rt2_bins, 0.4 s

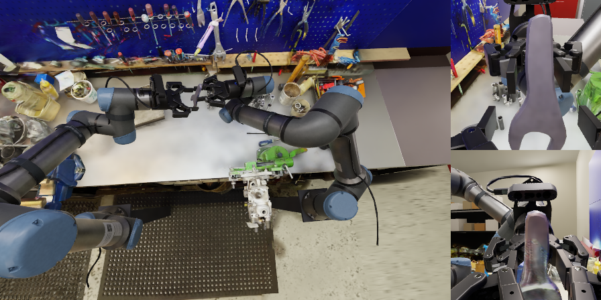R 461 32 385, -21 96 21, 98 21 0, 42. L 459 46 350, 18 -91 -39, -98 -19 0, 80. Camera 68 -29 995, 26 -4 -96, -8 -100 2

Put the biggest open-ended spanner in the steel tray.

0 128 128 128 128 128 128 251 129 127 127 128 128 128 22
